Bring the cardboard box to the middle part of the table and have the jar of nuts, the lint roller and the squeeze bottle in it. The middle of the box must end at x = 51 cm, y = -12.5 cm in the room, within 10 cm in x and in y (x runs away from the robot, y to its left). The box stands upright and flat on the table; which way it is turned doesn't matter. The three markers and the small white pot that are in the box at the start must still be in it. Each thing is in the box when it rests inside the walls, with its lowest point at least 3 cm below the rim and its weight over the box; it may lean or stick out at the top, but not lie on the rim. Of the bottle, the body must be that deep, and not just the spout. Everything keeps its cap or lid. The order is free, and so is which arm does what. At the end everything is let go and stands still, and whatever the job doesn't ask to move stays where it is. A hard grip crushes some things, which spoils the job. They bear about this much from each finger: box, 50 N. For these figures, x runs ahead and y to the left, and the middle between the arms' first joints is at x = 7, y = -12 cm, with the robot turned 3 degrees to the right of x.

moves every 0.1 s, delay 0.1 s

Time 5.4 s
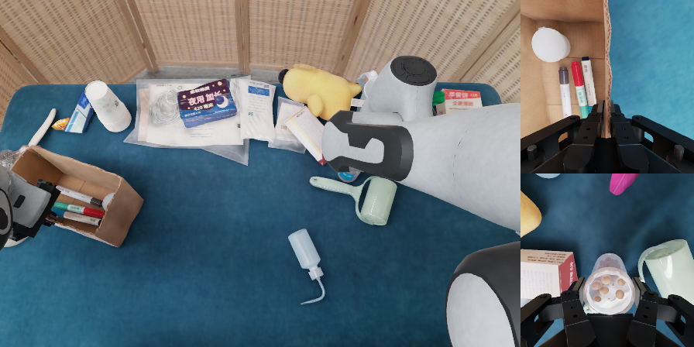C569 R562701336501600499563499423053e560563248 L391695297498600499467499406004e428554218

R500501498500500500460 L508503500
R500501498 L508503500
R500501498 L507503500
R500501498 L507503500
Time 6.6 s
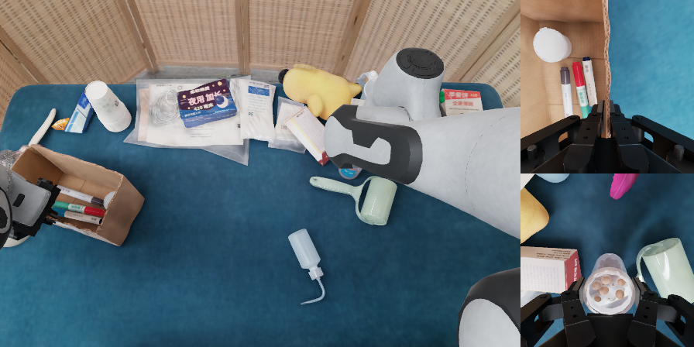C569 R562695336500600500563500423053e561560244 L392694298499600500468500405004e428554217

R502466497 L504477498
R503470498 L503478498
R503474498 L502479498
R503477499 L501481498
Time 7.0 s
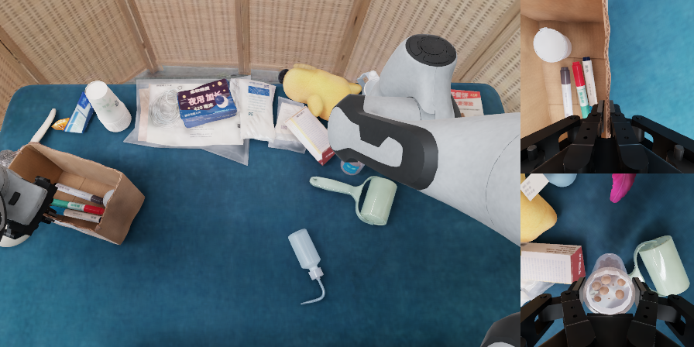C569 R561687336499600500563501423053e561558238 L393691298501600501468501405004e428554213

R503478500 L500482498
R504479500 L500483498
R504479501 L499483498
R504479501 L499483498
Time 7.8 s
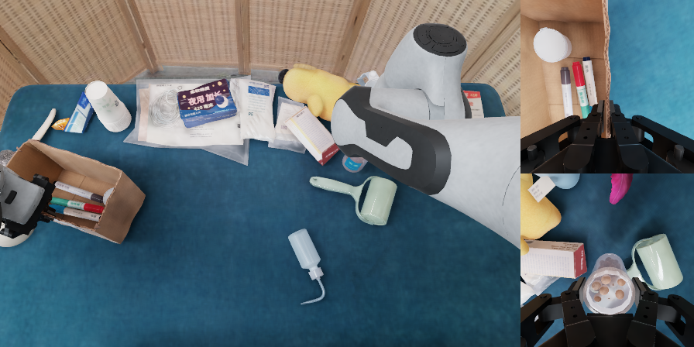C569 R561682335499600500564501423053e562557234 L394688298501600501468502405004e428554210

R503490502 L497488498
R502493502 L496491498
R500497501 L497496498
R499500500 L499500499
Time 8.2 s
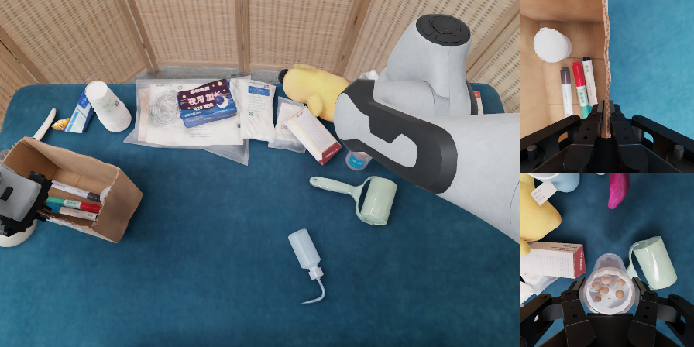C569 R562679336500600499564499423053e562557234 L393685298500600501468500405004e429554207

R499502499 L500502499
R499502499 L501503500
L501503500
L500503500
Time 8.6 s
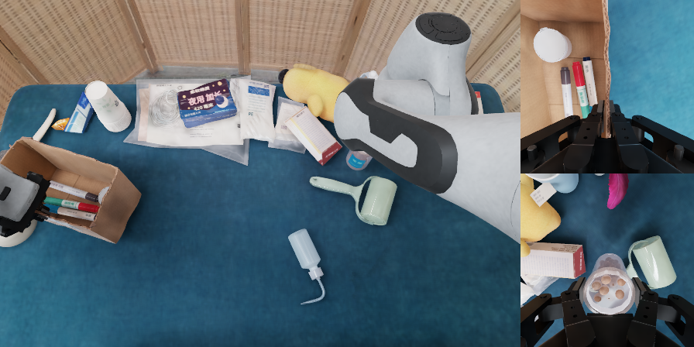C569 R562679336501600499563499423053e562557233 L393684297500600500469500405004e429554207

L500503500
L500503500
L500503500
L500502500
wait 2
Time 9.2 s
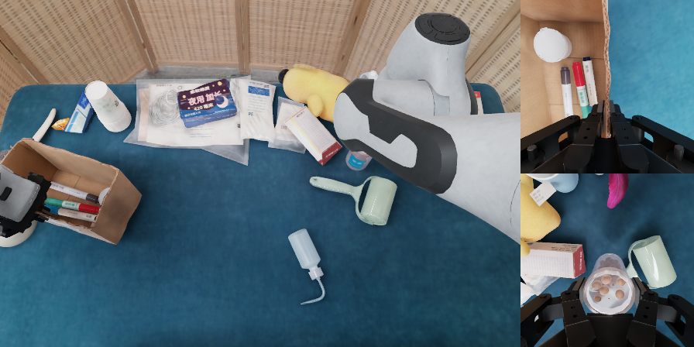C569 R562679336501600499563499423053e562557233 L393685297500600500469500405004e429554207

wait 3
R499496501501497500490 L515500500
R498491501501494500490 L530500498
R497487501501491500490 L544500496
R497486501501491500490 L541499496
R498483501500490500490 L545497496502498499496
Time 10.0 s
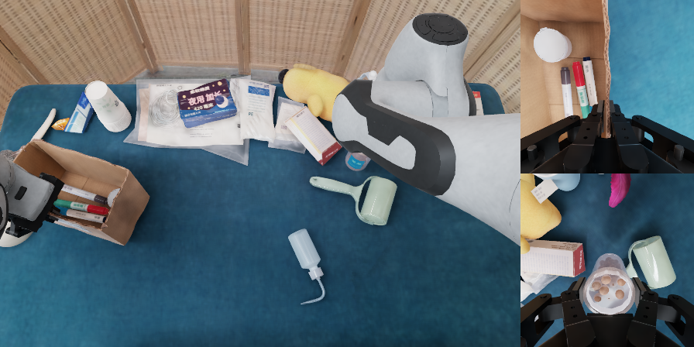C569 R562679335501600499565498424053e562557233 L398686297499600498469498405004e430554207

R498481500500489501490 L546496498502496499496
R498479499500488501490 L551496499502495498496
R498482499500490501490 L543496499502496498496
R497481499499490501490 L545497500502495497496
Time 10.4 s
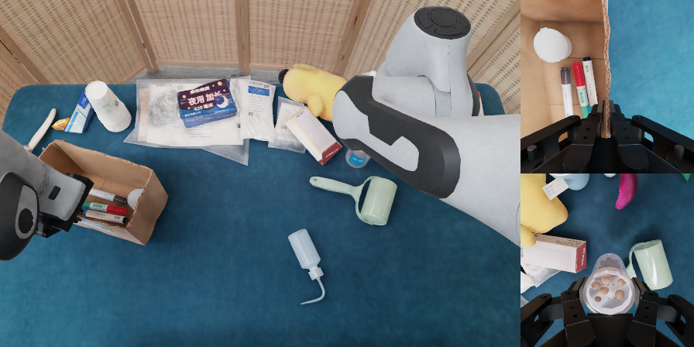C569 R561675336501600500571499430053e562556231 L411686297498600498470498405004e432554204

R496481499499489501490 L547497501502493497496
R496480499499488501490 L552498503502492497496
R496482499499490501490 L544498502502493497496
R496482499500490501490 L545498503502493498496
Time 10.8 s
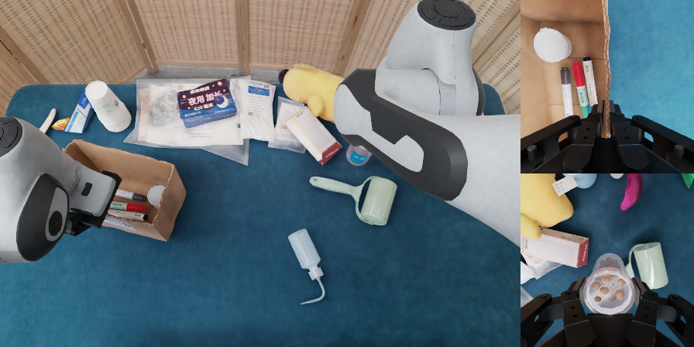C569 R560672336501600500577499436053e562556229 L423686298498600498475498403004e433555203

R496481499500489501490 L546499503502492497496
R496480499499488501490 L551499505502491497496
R496482499499490500490 L543500504502493497496
R496482499499489500490 L544500505502493498496
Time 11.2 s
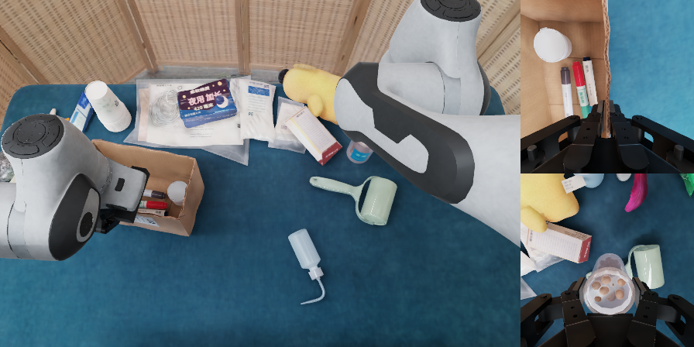C569 R560669336501600500581499441053e562555228 L434686299498600499481498402004e434554204

R495481499500489501490 L545501506501492498496
R495480499499488501490 L549502508501491498496
R495482499499490501490 L542502508501493497496
R494482498499489501490 L543502510501493497496
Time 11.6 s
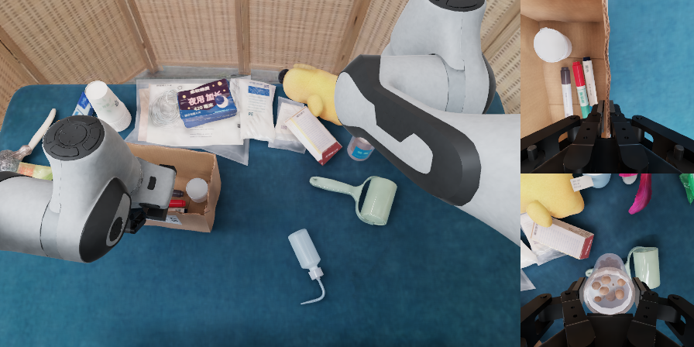C569 R559665336502600500585499448053e562555226 L447686300498600500488499401004e435554205

R494482498500488501490 L545502512500492497496
R493481498500487501490 L550502513500491498496
R494483498500489501490 L543502512500493498496
R492484497499487501490 L545502512500493498496
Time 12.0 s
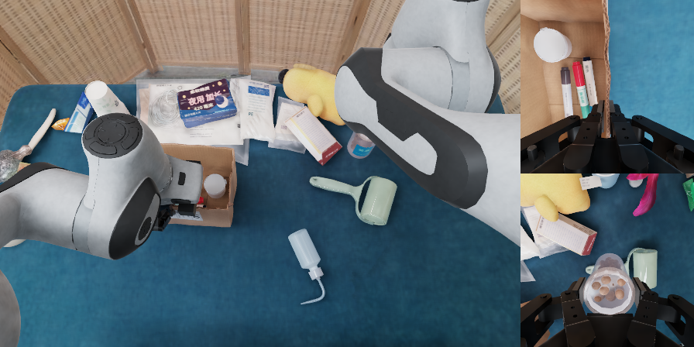C569 R558662336502600500589499455053e562555225 L459686301498600500494500400004e437554209

R491485496499486501490 L547503511500492497496
R489485495499484501490 L551502512500491497496
R490487496499487501490 L544502511500492497496
R489487494499485501490 L544503511500493497496
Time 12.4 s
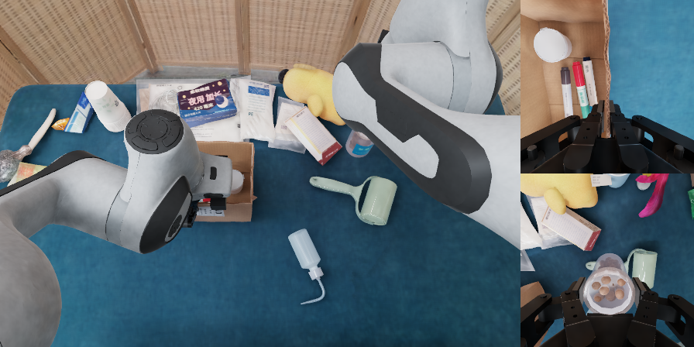C569 R557659335502600500594499465053e562554223 L470687303498600500500500400004e440554214

R488487494500483501490 L542505511500493497496
R487488493500483501490 L540505510500493497496
R489489493500485501490 L535505509499494497496
R487489491499483501490 L528509508499495497496
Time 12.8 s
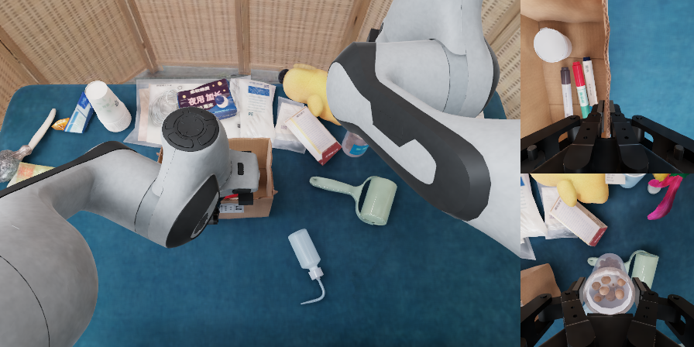C569 R554657335502600500597499477053e561554222 L481687304498600500505500400004e443554219

R487489490499481501490 L521512507500496497496
R486489490499481501490 L516513506500496497496
R489490492500486501490 L511510505500497498496
R491491492500487501490 L509509505
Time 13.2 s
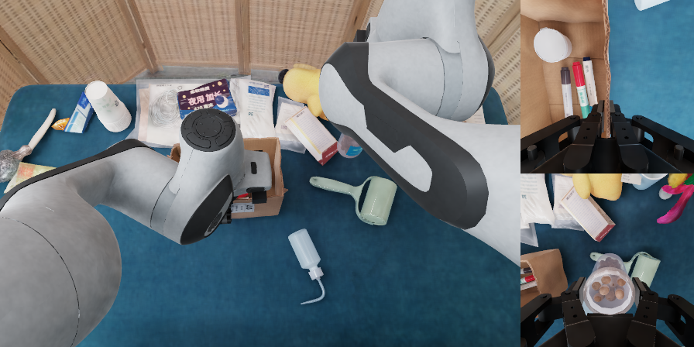C569 R551656333502600500600498491053e561554220 L486691305499600500508500400004e444554224

R492492492500488501490 L507508506
R492492491499487501490 L507508506
R491492490499487501490 L506509505
R490492490499486501490 L505510505
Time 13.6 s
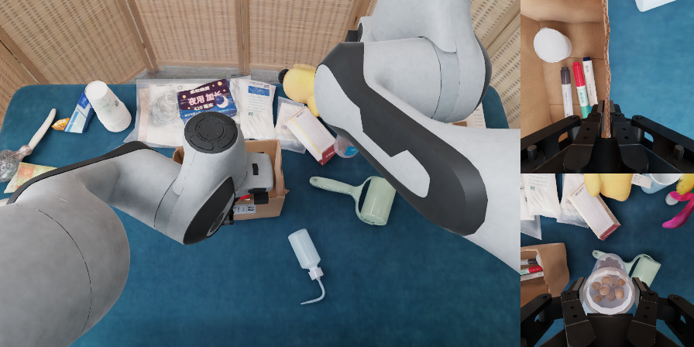C569 R549654333502600500600498500053e561554219 L486693305499600499509499400004e445555227

R491493491500489501490 L505508505
R494494492500492501490 L504505505
R496495493500494501490 L503503505
R498495493500495501490 L503503505
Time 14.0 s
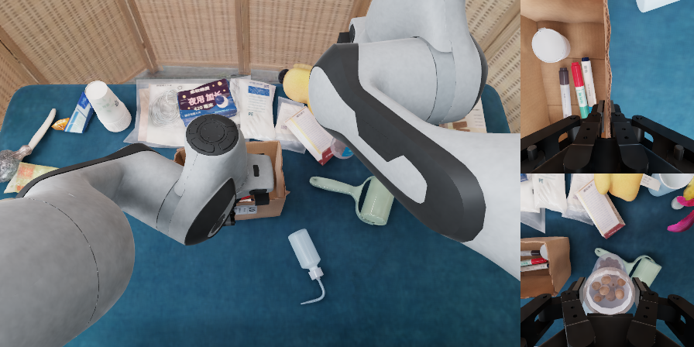C569 R547654332502600500600498507053e561554218 L487695305499600499510499400004e446555228

R498496494500496501490 L503503505
R498496494500496501490 L503503505
R498496494499497501490 L503503505
R499497496 L502503504
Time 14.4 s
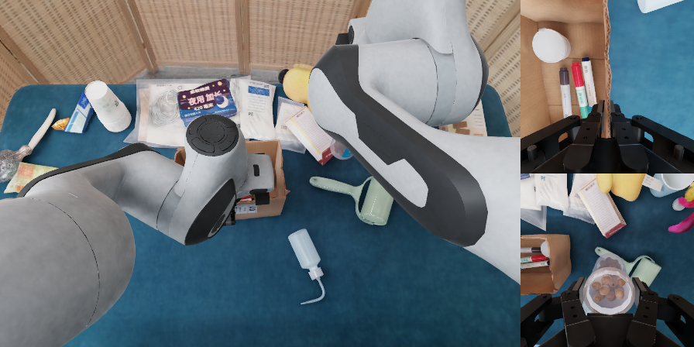C569 R547653331502600501600498510053e561554218 L487695306500600500510500400004e446555228

R500498498 L502503503
L502503503
L502503503
L502503503
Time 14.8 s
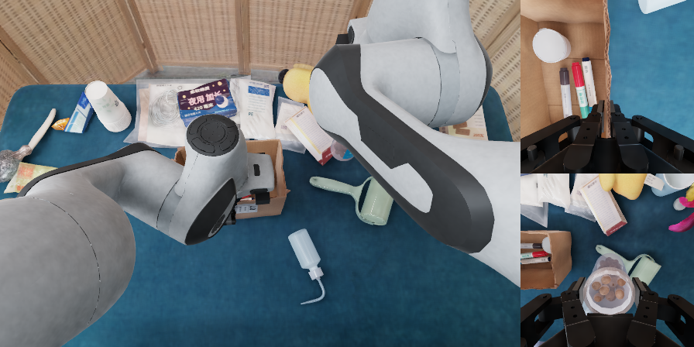C569 R547652330501600500599499511053e562554216 L487695306500600500510500400004e446555229

R498501501 L501503502
R498501501 L501503502
R498501501 L501503501
R498501501 L501503501
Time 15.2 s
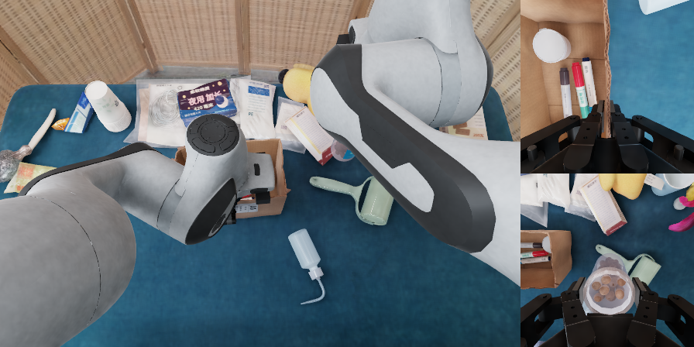C569 R547652330501600500599499511053e562554216 L487695306500600500510500400004e446555229

L501503501
L501503501
L501503501
L501503501
L501503501500500500526
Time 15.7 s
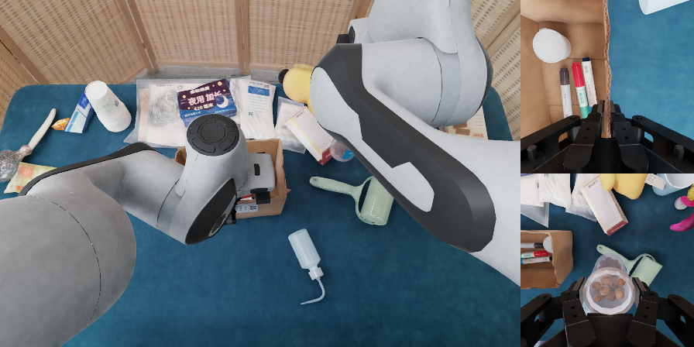C569 R546652330501600500599499511053e562554217 L487695306500600500510500400004e446555229

L501503501500500500526
L501502501499500500523
L500501500499500500514
L499499500499500500506
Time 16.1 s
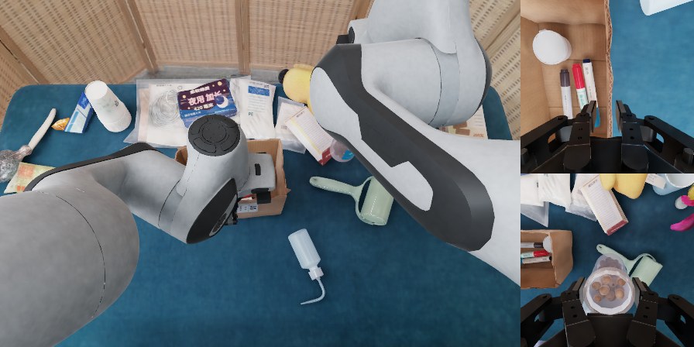C569 R546653330501600500599499511053e562554217 L488696307500600500510500400027e446556230

L498497499
L498497499
L497497498
L498497498
L498497498
L498497498
L499497497
L492484496
